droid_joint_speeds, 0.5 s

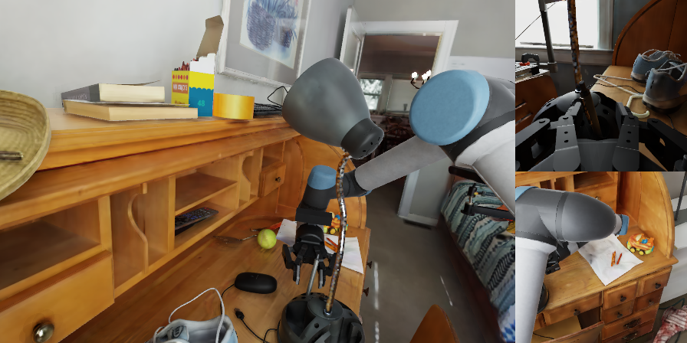R joints -218 -38 76 -50 -53 187, 543 -66 275, -26 95 -17, 97 26 0, 40. Camera 459 477 645, 38 -89 -26, -91 -41 10

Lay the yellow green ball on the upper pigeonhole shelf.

[-0.08, 0.10, -0.31, 0.16, -0.11, -0.04, 0.06]
